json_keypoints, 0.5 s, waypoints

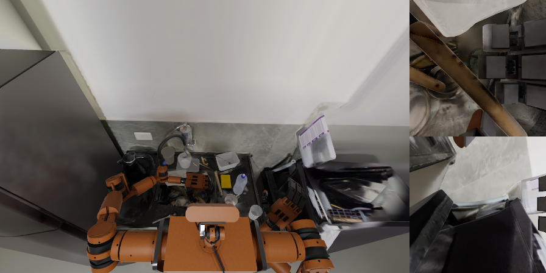R 325 -433 265, 79 -2 -61, -1 100 -3, 114, tips -129 -30 147, -227 -162 111, -204 -195 108, -175 -220 96. L 357 40 79, -28 13 -95, 62 -74 -28, 10, tips -133 67 122, -127 98 114, -82 103 110, -61 128 98. Camera -120 35 1258, 68 -2 -74, 0 -100 3
{"right": {"points": [230.2, -430.8, 338.2, 325.4, -499.6, 266.7, 324.7, -365.7, 262.5], "thumb": [-129.2, -30.1, 147.2], "index": [-226.9, -162.5, 110.7], "middle": [-204.1, -195.1, 107.6], "ring": [-175.3, -220.4, 95.9]}, "left": {"points": [390.0, 24.9, 193.3, 366.1, 29.1, 74.8, 347.5, 51.3, 83.2], "thumb": [-133.2, 67.5, 121.6], "index": [-127.1, 97.6, 113.9], "middle": [-82.0, 102.5, 110.1], "ring": [-60.5, 127.6, 98.5]}}

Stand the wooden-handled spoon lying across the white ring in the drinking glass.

{"right": {"points": [230.0, -431.2, 338.3, 325.1, -499.9, 266.9, 324.5, -366.0, 262.8], "thumb": [-129.1, -29.9, 147.3], "index": [-226.3, -162.2, 111.2], "middle": [-203.9, -195.0, 107.8], "ring": [-175.0, -220.3, 96.1]}, "left": {"points": [372.2, 6.0, 226.6, 331.5, 3.8, 112.8, 314.6, 25.8, 122.1], "thumb": [-133.7, 67.8, 121.1], "index": [-126.8, 97.3, 113.2], "middle": [-82.3, 102.8, 109.6], "ring": [-59.8, 126.8, 97.9]}}
